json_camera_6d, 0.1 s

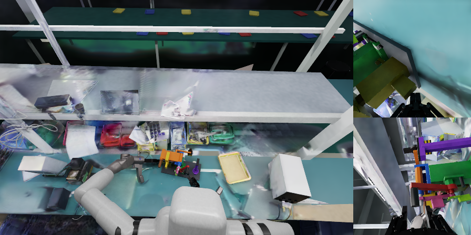R 85 369 1009, -47 -75 47, -17 60 78, 31. L -128 321 1223, 77 17 61, -64 19 75, 0. Camera 1192, 1 -63 -77
{"right": {"position": [0.085, 0.369, 1.009], "rotation": [0.867, -0.285, 0.408, -0.171, 0.599, 0.782], "gripper": 0.031}, "left": {"position": [-0.128, 0.321, 1.223], "rotation": [-0.011, 0.966, -0.259, -0.637, 0.193, 0.747], "gripper": 0.000}}

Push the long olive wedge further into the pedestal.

{"right": {"position": [0.085, 0.367, 1.009], "rotation": [0.867, -0.282, 0.411, -0.177, 0.596, 0.783], "gripper": 0.032}, "left": {"position": [-0.128, 0.321, 1.223], "rotation": [-0.011, 0.966, -0.259, -0.637, 0.193, 0.747], "gripper": 0.000}}
